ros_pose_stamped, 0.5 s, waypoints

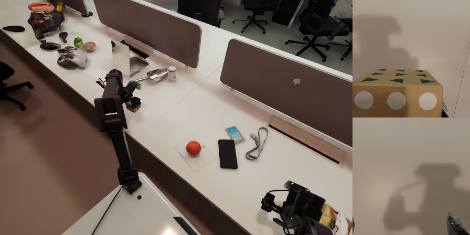R 323 -211 130, 47 13 -88, 27 -96 0, 87. L 260 608 121, 36 6 -93, 21 -98 2, 58. Camera -64 -41 868, 45 43 -78, 70 -72 0
right_pose: {position: {x: 0.3231, y: -0.2106, z: 0.1298}, orientation: {x: -0.960, y: -0.130, z: -0.248, w: 0.033}}
right_gripper: {position: 0.0865}
left_pose: {position: {x: 0.2602, y: 0.6082, z: 0.1211}, orientation: {x: -0.976, y: -0.107, z: -0.187, w: 0.009}}
left_gripper: {position: 0.0584}

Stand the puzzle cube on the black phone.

right_pose: {position: {x: 0.3230, y: -0.2106, z: 0.1296}, orientation: {x: -0.960, y: -0.130, z: -0.248, w: 0.033}}
right_gripper: {position: 0.0878}
left_pose: {position: {x: 0.3284, y: 0.4085, z: 0.1275}, orientation: {x: -0.977, y: 0.092, z: -0.189, w: -0.028}}
left_gripper: {position: 0.0173}
